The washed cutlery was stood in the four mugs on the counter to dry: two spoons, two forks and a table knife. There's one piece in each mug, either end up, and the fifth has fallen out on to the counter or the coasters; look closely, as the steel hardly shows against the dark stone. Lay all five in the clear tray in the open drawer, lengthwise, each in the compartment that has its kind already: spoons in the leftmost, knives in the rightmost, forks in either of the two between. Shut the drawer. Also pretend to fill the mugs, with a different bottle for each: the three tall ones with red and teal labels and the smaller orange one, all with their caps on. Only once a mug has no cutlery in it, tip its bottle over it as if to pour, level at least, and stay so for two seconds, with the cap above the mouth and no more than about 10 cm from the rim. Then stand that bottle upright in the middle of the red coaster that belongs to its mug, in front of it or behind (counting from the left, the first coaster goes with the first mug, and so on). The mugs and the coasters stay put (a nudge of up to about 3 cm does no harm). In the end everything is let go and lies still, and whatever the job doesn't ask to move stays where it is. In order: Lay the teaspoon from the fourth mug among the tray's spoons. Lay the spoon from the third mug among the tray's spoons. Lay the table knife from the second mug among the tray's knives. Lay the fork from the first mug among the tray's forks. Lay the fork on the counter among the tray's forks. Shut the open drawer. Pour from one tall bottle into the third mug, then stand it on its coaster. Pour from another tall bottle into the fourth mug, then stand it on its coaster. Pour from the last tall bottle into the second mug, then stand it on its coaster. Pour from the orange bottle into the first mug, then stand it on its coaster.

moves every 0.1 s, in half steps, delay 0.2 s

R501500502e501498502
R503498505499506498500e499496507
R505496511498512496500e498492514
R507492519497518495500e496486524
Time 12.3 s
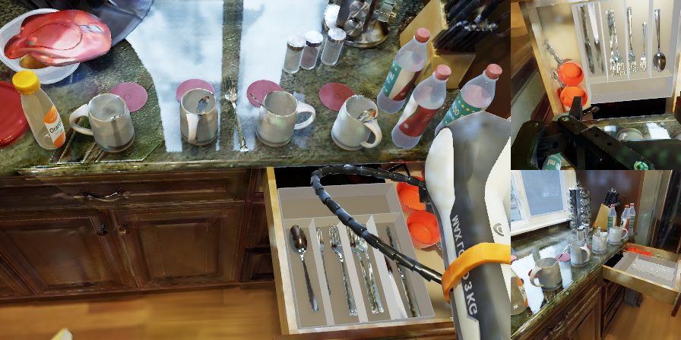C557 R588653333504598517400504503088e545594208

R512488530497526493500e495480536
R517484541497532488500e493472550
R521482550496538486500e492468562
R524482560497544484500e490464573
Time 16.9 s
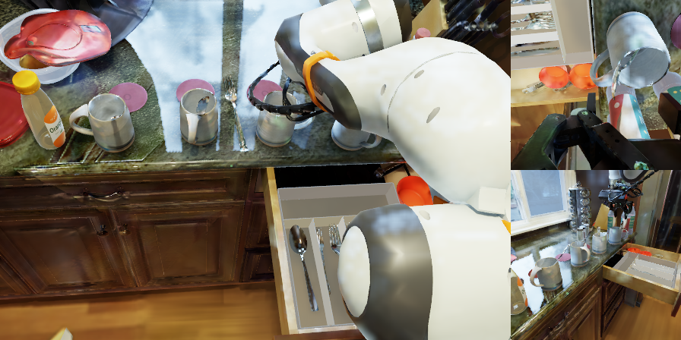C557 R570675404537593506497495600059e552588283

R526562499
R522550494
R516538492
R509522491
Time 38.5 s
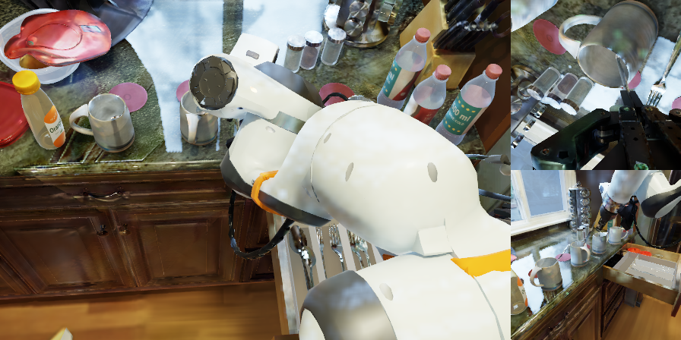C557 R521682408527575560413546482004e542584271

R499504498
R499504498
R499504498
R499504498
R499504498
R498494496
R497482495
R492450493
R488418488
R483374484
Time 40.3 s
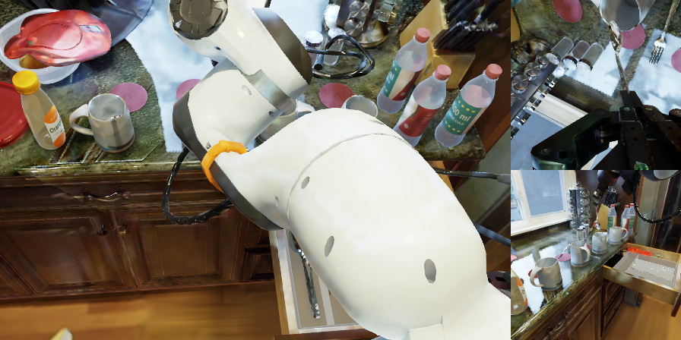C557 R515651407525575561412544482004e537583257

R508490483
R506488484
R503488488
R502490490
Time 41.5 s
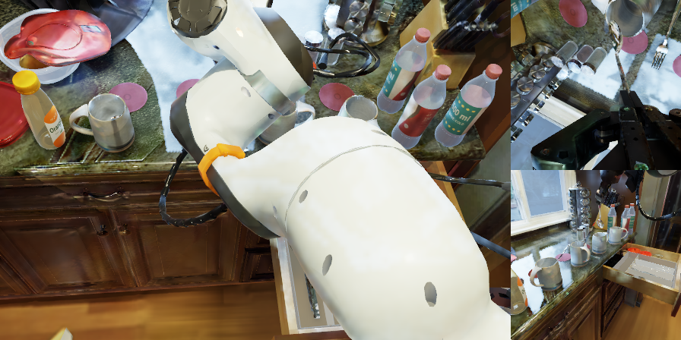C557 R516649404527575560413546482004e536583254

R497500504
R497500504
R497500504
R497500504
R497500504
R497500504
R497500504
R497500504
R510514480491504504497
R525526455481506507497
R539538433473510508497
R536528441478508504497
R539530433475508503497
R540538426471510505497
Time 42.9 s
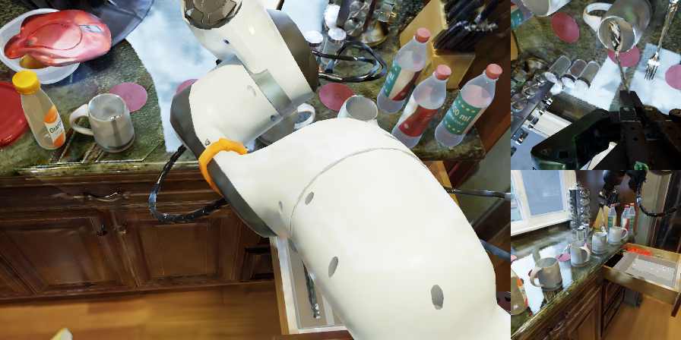C557 R518653400525581553410540481004e537583253

R544544420469510504497
R546550419467512505497
R547554416463512506497
R541550423466510507497
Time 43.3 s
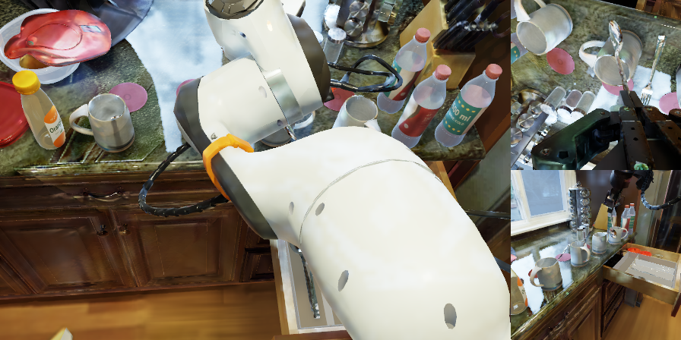C557 R524659392524588540408534480004e538582251

R541552423466510507497
R541554423464512508497
R536550430466510507497
R534554431465512510497
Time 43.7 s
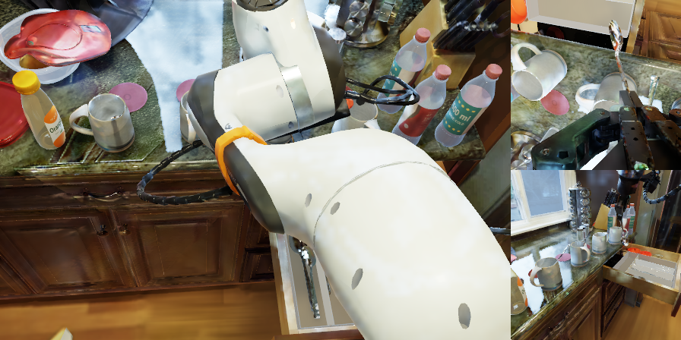C557 R530667382521595523405526481004e539582251

R534560431463512511497
R531558439465510510497
R532562441465510510497
R533564438463512511497
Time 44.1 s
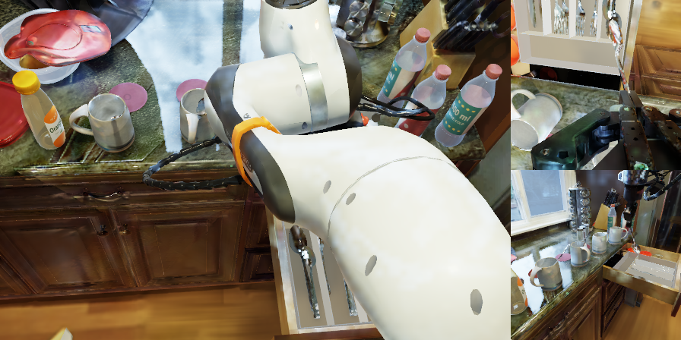C557 R535675372517598506403518483004e540582252

R532562441465510510497
R534566440464510508497
R535568439464512508497
R537570438465512510497
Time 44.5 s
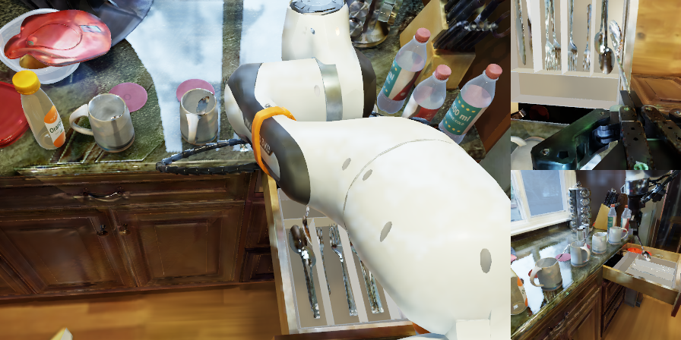C557 R539685364512599489402510486004e542582257

R536574441467512509497
R534578442467510509497
R532576445469510508497
R521582455478508506497
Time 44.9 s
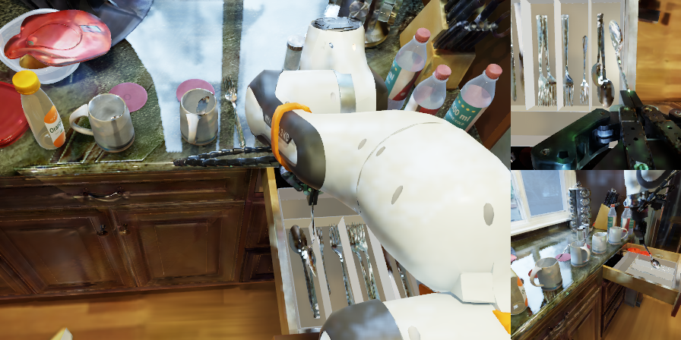C557 R544695356507596474401504490004e545583263

R514586465486504504497
R507568477492502502497
R504572480
R507576481
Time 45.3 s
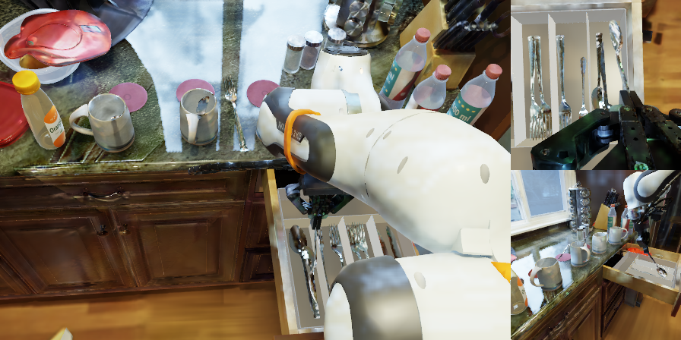C557 R547708350503593464400500493004e547584271

R508580483
R509580482
R511576499
R512574516
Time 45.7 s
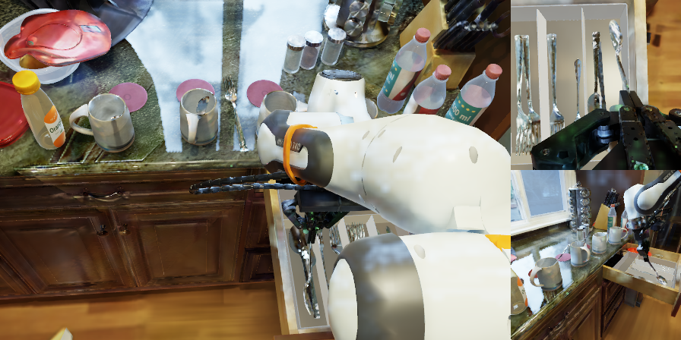C557 R546717348501593463400498493004e548585275

R512574534
R511576546499502494497
R510556540499502494497
R509560538497504495497
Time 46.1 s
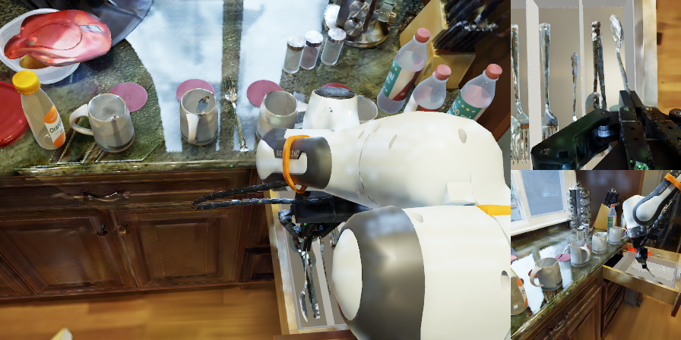C557 R546728349501593463400498492004e550588283

R509558533497504495497
R511558532499502494497
R509546524
R509542520
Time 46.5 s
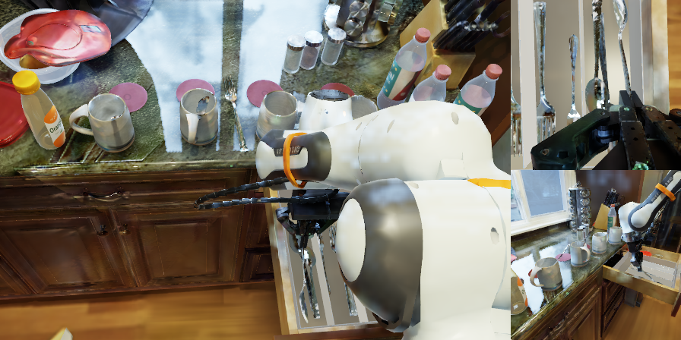C557 R546735353501593463400498493004e553591290

R509538518499502494497
R510534515499502494497
R510532515500502496497
R509532514500502496497
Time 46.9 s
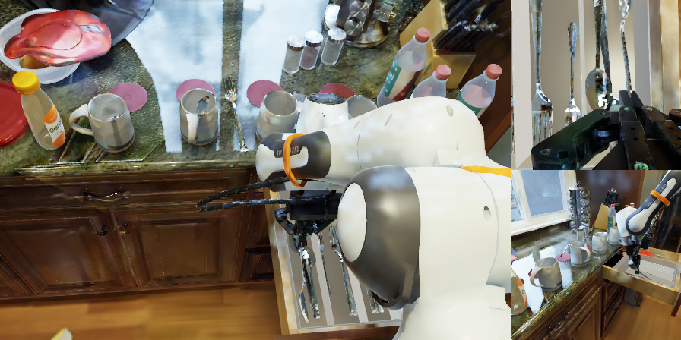C557 R546740356501593462400497492004e554595296

R509530514501502493497
R509530514501502493497
R509528514501502493497
R508522512501502493497
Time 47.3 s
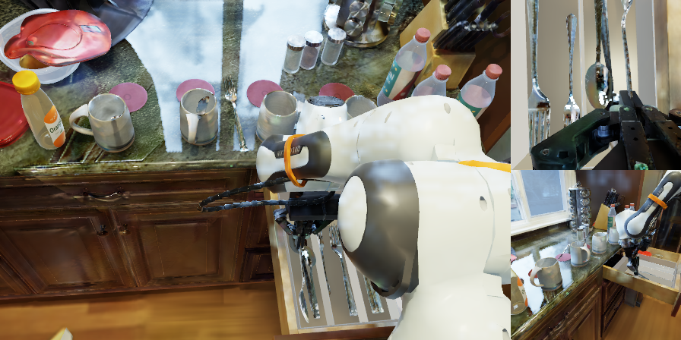C557 R546744357500593462400497493004e555597298

R509516509499502494497
R508512507499502494497
R508510507501502493497
R508508507501502493497
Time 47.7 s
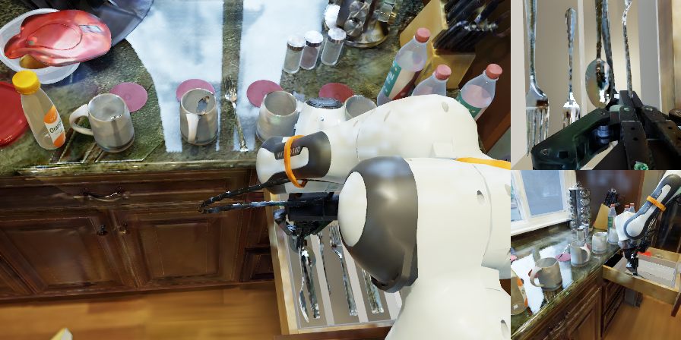C557 R546745358500593462400497493004e555598300

R507508506
R504506503
R504504503
hold
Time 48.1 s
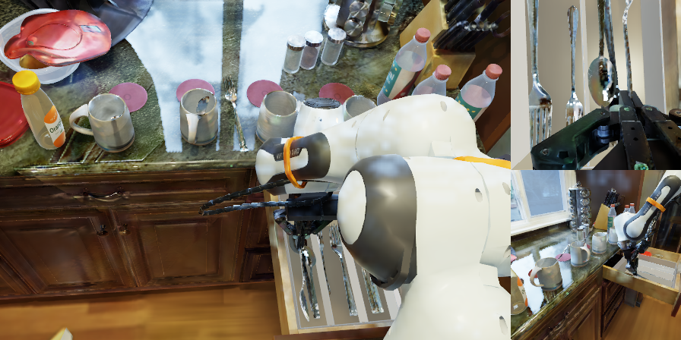C557 R547746359502593463400500494004e555598301

hold
hold
hold
hold
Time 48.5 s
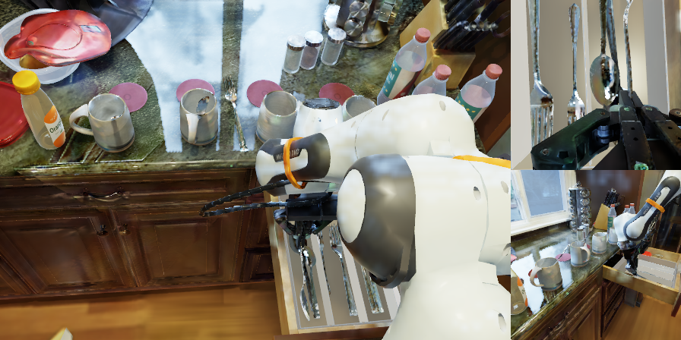C557 R547747359503593463400500494004e555599301

R499498498500500500515
R499498498500500500515
R499498498500500500513
hold
hold
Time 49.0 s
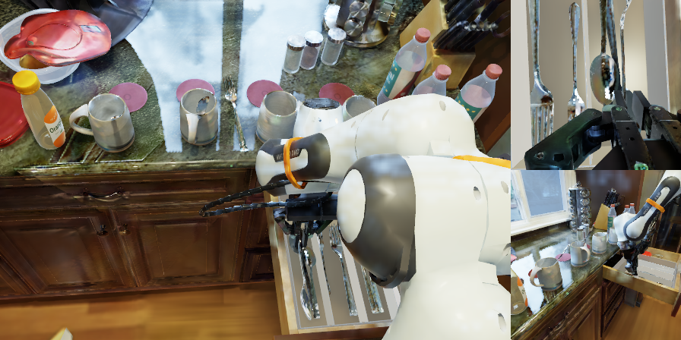C557 R547747359503593463400500494017e556599301

hold
hold
hold
hold
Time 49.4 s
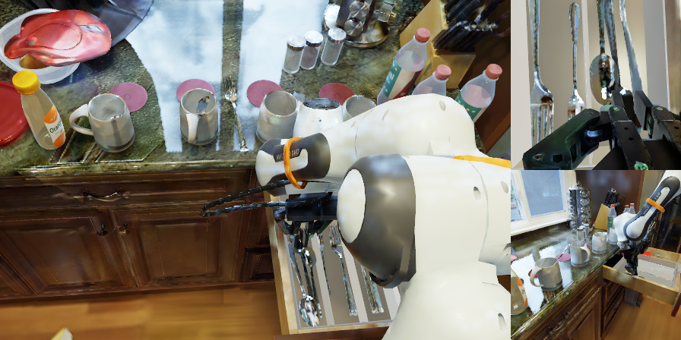C557 R547747359503593463400500494019e555599301

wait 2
R498486496
R498474496
R498436496
R500400496
R489378501504486505500
